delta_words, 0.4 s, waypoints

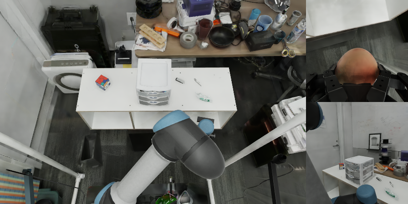R 284 1262 397, 13 98 13, 97 -10 -23, 65. Camera 1116, -1 89 45, 100 1 0

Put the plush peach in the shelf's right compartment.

R left 5 down 43 near 15 tipnear 2 ccw 1 tipleft 1 close 40
